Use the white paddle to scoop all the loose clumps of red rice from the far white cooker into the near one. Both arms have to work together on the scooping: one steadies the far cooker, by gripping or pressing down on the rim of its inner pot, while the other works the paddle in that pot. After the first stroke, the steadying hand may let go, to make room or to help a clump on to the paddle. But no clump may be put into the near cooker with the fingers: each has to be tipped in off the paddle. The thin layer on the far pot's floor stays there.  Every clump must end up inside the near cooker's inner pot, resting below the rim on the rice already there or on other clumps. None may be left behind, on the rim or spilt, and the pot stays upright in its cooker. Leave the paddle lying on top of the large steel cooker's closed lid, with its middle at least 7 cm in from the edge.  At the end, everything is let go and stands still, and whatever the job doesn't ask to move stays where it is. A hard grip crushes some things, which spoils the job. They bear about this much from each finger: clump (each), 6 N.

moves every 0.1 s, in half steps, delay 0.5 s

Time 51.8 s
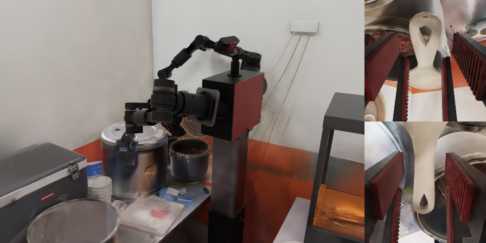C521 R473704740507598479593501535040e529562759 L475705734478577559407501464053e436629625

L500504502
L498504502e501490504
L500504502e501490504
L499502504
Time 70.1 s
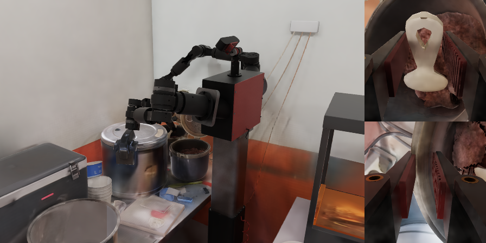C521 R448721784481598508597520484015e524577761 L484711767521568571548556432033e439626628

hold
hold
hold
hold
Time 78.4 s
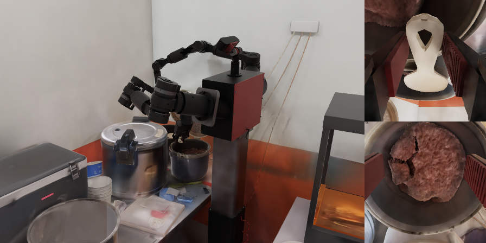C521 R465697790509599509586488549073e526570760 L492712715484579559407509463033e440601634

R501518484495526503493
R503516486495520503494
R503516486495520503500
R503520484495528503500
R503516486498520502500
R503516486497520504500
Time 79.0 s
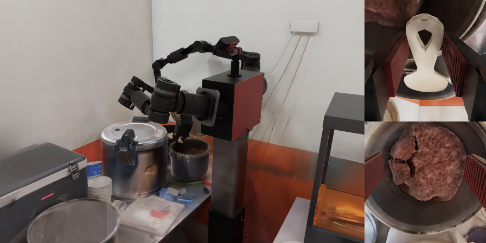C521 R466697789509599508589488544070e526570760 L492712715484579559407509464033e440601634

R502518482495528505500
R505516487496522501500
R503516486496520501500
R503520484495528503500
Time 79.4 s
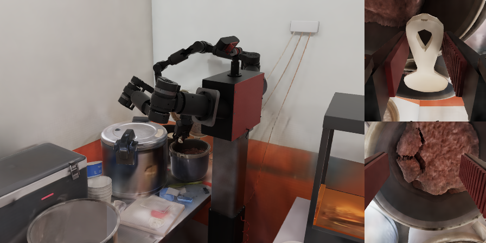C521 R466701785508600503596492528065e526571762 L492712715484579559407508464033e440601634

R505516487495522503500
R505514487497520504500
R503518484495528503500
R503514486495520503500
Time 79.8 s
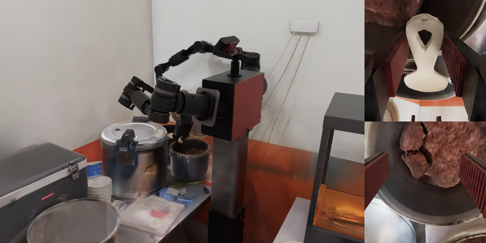C521 R466704782506600499599495512065e527571763 L492712715484579559407508464033e440601634

R503516486497520504500
R503520484495528503500
R503516486495520503500
R502516488497520504500
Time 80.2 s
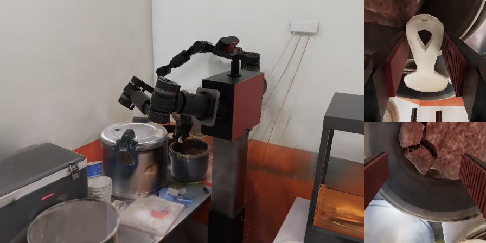C521 R466708778503600495600497493065e528571764 L492712715484579559407508464033e440601634

R503520484495528503500
R503514486495520503500
R502516488497522504500
R501520488497528504500
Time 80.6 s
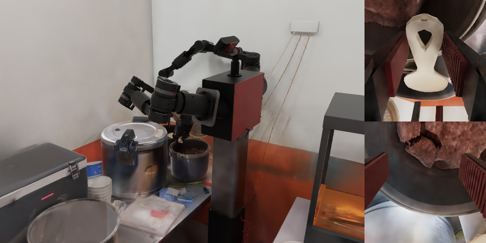C521 R466711775499600492597499476065e528570765 L492712715484579559407508464033e440601634

R502516490496520501500
R499516494496518501500
R496520497497520504500
R498520498497518504500
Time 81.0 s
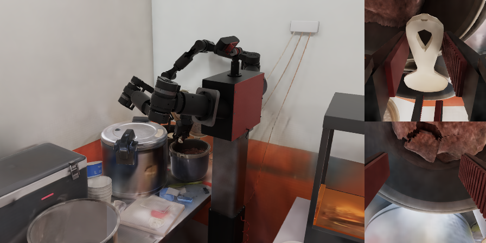C521 R467715773495599490592500460065e529570766 L492712715484579559407508464033e440601634

R500518498498516502500
R498516498498514502500
R498514498498512502500
R499512496498512502500
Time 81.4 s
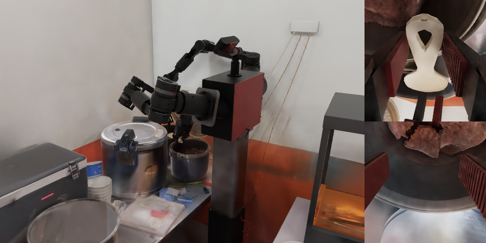C521 R466718771491599489584501446065e529570767 L492712715484579559407508464033e440601634

R498512498498512502500
R498512498498510502500
R498510498498510502500
R498508498500508500500
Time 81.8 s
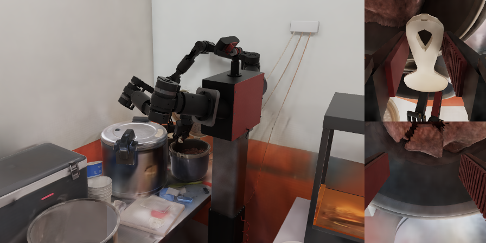C521 R466722771488599488577502436065e529572768 L492712715484579559407508464033e440601634

R500506500500506500500
R500506500498506502500
R498506498498506502500
R500506500500506500500
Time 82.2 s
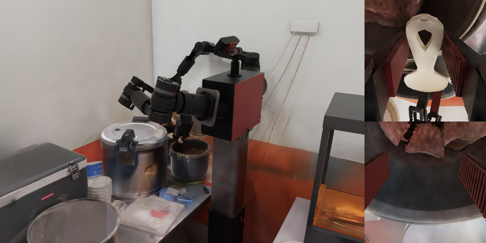C521 R465724771486598488572501430065e529573769 L492712715484579559407508464033e440601634

R500506498500506500500
R498506498
R498504498498504502500
R498504500498506502500
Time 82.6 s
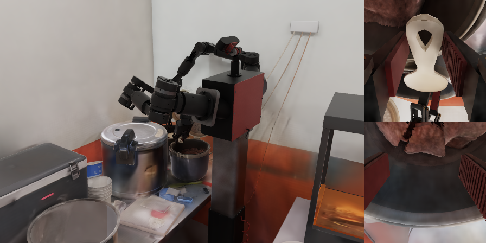C521 R465725771485598488568501427065e529573769 L492712715484579559407508464033e440601634

R500506498
R500506500500504500500
R500504498500506500500
R498504498
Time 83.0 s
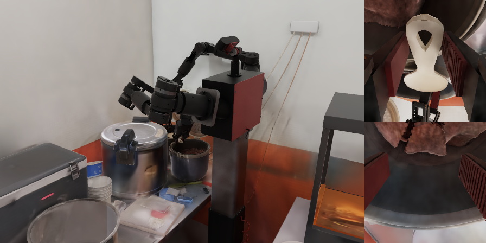C521 R465726770484598488565501424065e529574769 L492712715484579559407508464033e440601634

R498506500498504500500
R500506500498506502500
hold
hold
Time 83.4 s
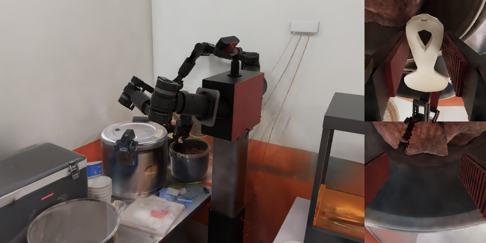C521 R464727770483598488563501422065e529574770 L492712715484579559407508464033e440601634

hold
hold
hold
R496512497502498500494
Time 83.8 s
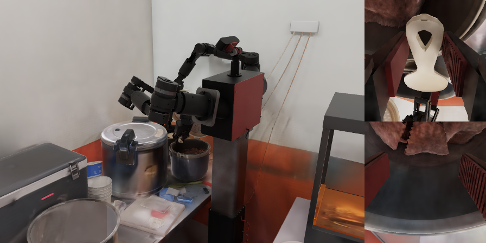C521 R464728770482598488560501420065e529575770 L492712715484579559407508464033e440601634

R493522494504496501494
R491526492504496503495
R491528492504496503500
R495524493
R497522493502498500500
R497520495
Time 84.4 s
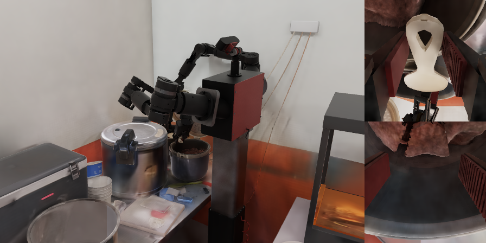C521 R464730770482598488560502420062e529576770 L492712715484579559407508464033e440601634

R496520497502498502500
R496520497
R498516498
R500514498
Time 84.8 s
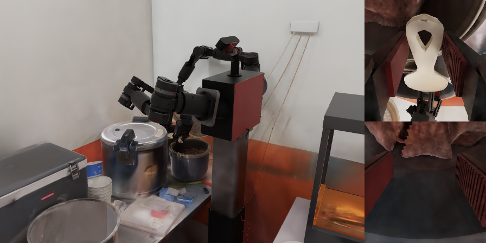C521 R463736769481598490562504422059e527580769 L492712715484579559407508464033e440601634

R500514500
R500514500
R500512500
R500510498
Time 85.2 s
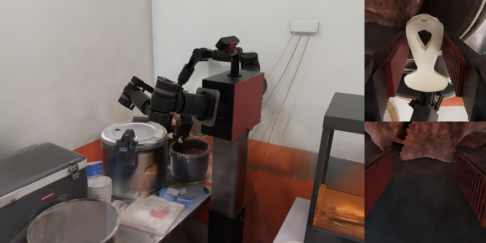C521 R462739768480598491563506422059e526583769 L492712715484579559407508464033e440601634

R500510500
R500508500
R500506500
R500506500
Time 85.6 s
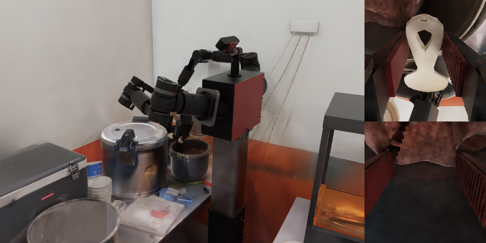C521 R462742768480598491563505422059e526585769 L492712715484579559407508464033e440601634

R500506500
R500506500
R500506500
R500506500
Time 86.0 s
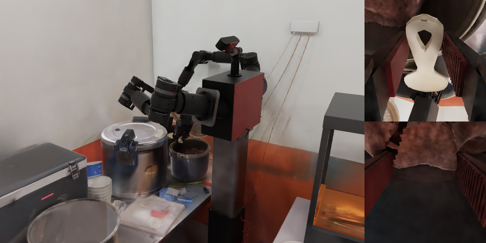C521 R462743768480598491563505422059e526587769 L492712715484579559407508464033e440601634

R500504500
R500504500
R498504500
R498506500
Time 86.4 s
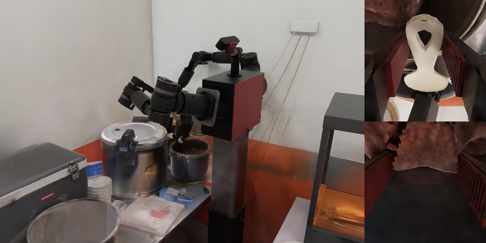C521 R462744768480598491563505422059e526588769 L492712715484579559407508464033e440601634

R500506500
R502506500
R500504500
R500502500
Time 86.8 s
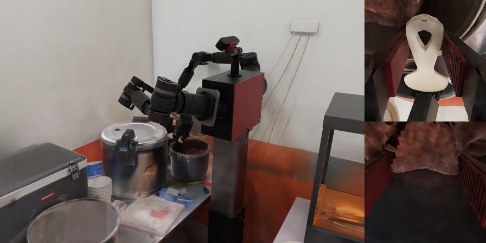C521 R462745768480598491563505422059e525589769 L492712715484579559407508464033e440601634

hold
hold
hold
hold
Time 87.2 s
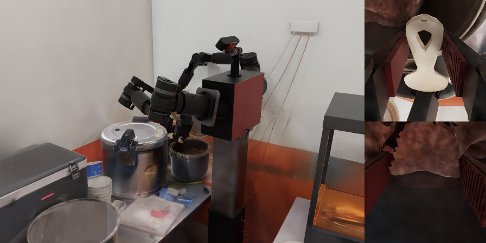C521 R462747768480598491563505422059e525590768 L492712715484579559407508464033e440601634

R500502500500498500489
R500502500502498500489
R500500500500500500491
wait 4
R500488500
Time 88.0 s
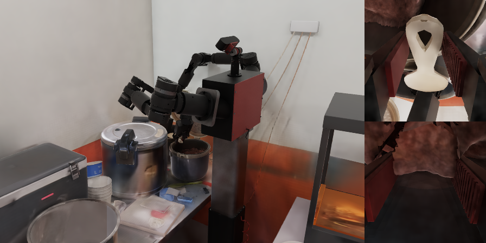C521 R461747768480598491563506423048e525590768 L492712715484579559407508464033e440601634

R502476500
R500478502
R498490502
hold
hold
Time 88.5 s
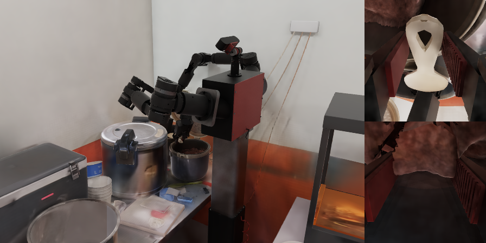C521 R462747768480598491563506423048e525590768 L492712715484579559407508464033e440601634

hold
R502486500
R502476502
R502470502502498500500
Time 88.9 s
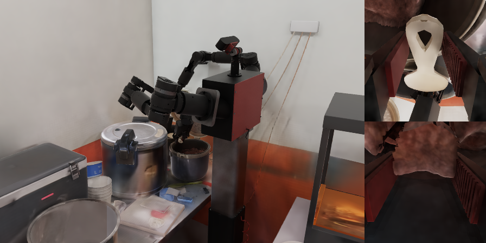C521 R461744767479597490563505423048e526587768 L492712715484579559407508464033e440601634

R502470502
R502470502500498498500
R501470504
R500472502500498500500
R502472502500494498500
R505472503501492496500
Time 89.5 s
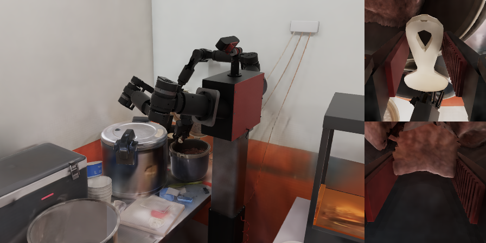C521 R462739767480597490564506423048e526583768 L492712715484579559407508464033e440601634

R503470505501492496500
R504470503501492496500
R503470505503490496500
R503470505502490498500
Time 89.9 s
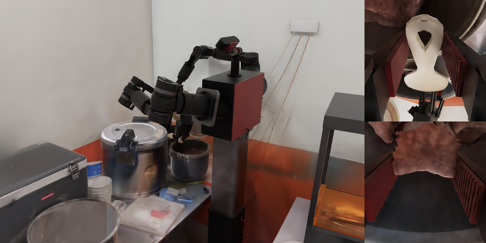C521 R462733768481598490565505424048e527578768 L492712715484579559407508464033e441601634

R504472503500492498500 Le496512497
R504478501 Le496512497
R505480497501494496500
R503476495501492496500
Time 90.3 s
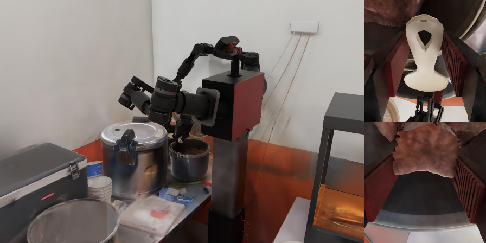C521 R464728768485598490569503428048e528574766 L492712715484579559407508464033e440601634

R502472492503490496500
R504472491503492496500
R504472489501492496500
R504472489501492496500
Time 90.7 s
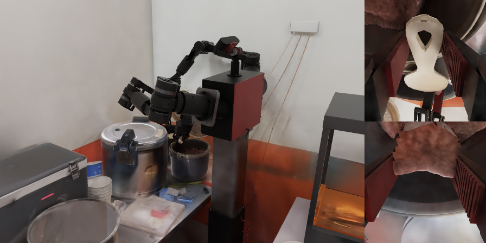C521 R465723768487599489573502432048e528571766 L493712715484579559407508464033e440602634

R504472491500490498500
R501480494500494498500
R502482490500496498500
R505480487500492498500
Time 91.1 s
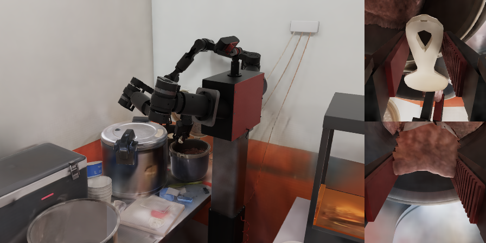C521 R466717767491599490577501436048e529567763 L493712715484579559407508464033e440602634

R503476484500492498500
R505476485501492496500
R503476484501492496500
R503476484503494496500
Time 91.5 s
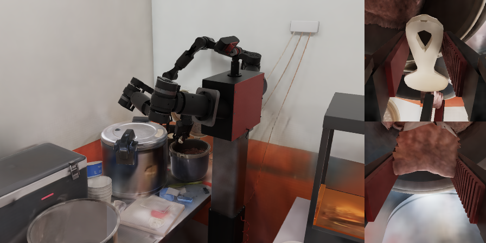C521 R467712765493599490580500440048e529564761 L493712715484579559407508464033e440602634

R503474484502494498500 Le496510497
R503476484500492498500 Le496512497
R502488492 L496500509
L491500523
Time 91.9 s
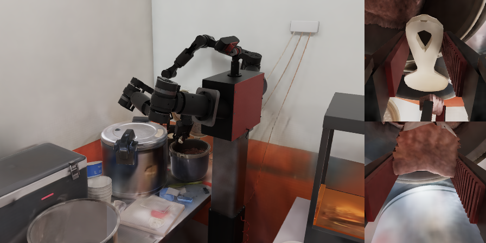C521 R468707761497599490584497445048e530561759 L493712715484579559407508464033e440602634

L488502526
L488500526502500500490
L488500526
L488502526
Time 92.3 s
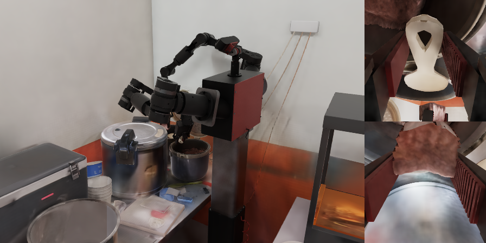C521 R469703759498600491586497448048e530559756 L493712715484579559407508464033e440603634

L492502517
R500500498 L490500516
R503500496 L489500522
R503502495 L488500526502500498490
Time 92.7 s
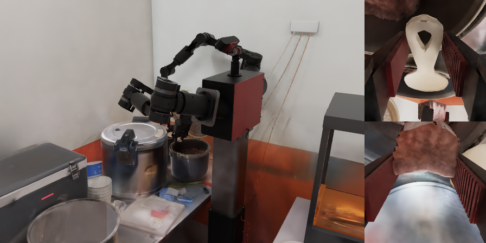C521 R469703759499600491586496449048e530558756 L491712721484579560407509464033e440603634

R503502496 L488502526
R503502496 L489502524
R503500496 L490502520
L490502516
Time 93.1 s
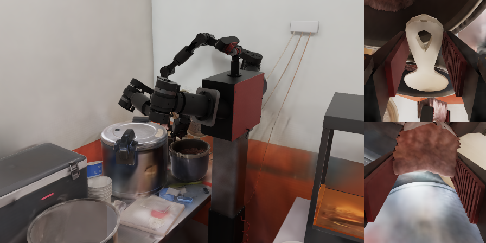C521 R469703759498600491586497449048e530558756 L488712725484579560407508465033e440603634

L493500515
L493498515
L493498513
L493498513
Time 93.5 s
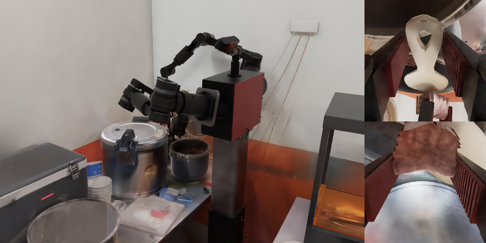C521 R470704758498600491586497449048e530558756 L486712731485578561407509465033e440603634

L494498511
L494500509e496512497
L496500507e496512497
L496500507
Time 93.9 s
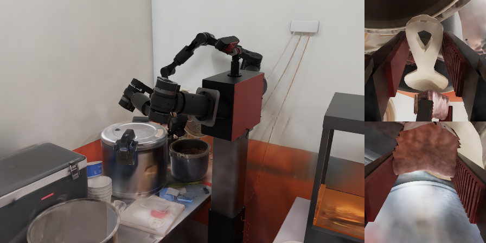C521 R470703758498600491586497449048e530558756 L485712734485578561407510465033e441603634

L496500507
L497500505
L497500505
L497500505
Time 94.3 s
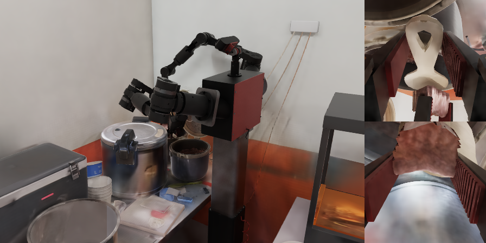C521 R470703758498600491586497449048e530558756 L483711736485578561407509465033e441604634

L499500504
L497500504
L497500504
L497500504
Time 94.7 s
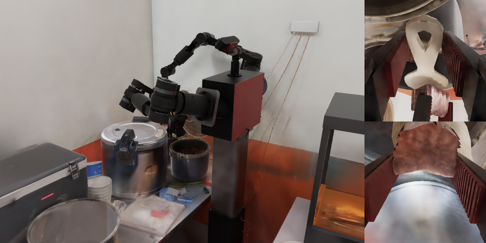C521 R470703758498600491586497449048e530558756 L483711737485578561407509465033e441604634

L497500504502500500490
L497500504
L499502504
L499502504
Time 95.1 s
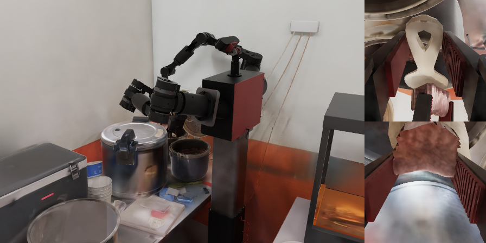C521 R470703758498600491586497449048e530558756 L482711738485578561407509465032e441604634

L497500504
L497500504
hold
hold
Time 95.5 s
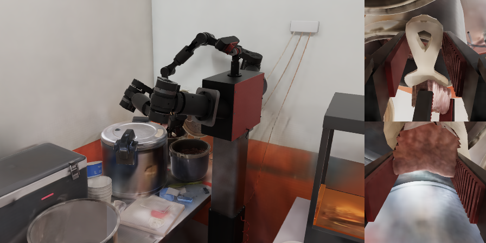C521 R470703758498600491586497449048e530558756 L482711740485577561407510465032e441604634

hold
hold
hold
hold
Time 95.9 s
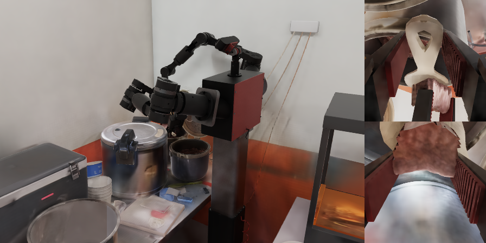C521 R470703758498600491586497449048e530558756 L482711741485577562407510465032e441604634

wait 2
R500498500500500500527
R500496500500500500527
R500486500500500500521
R500476500500500500505
R498476500
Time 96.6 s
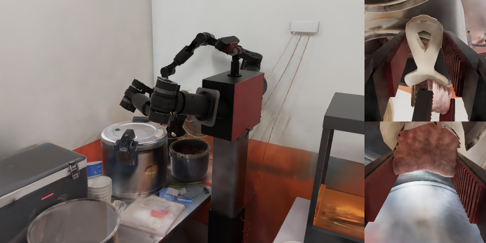C521 R470703758498600491586497449048e530558756 L482711740485577561407510465032e441604634

R498474502
R498472502
R498470502
R500482500
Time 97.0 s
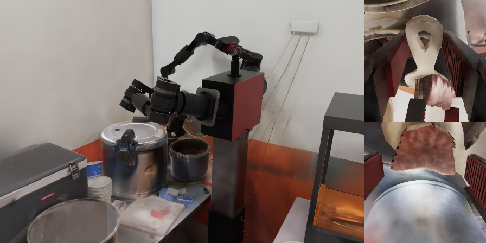C521 R469702758498600491586497449074e531557756 L482711740485577561407510465032e441605634

R500492500 L506498491
L512498480498500500490
L516498475
L518496475496500497490
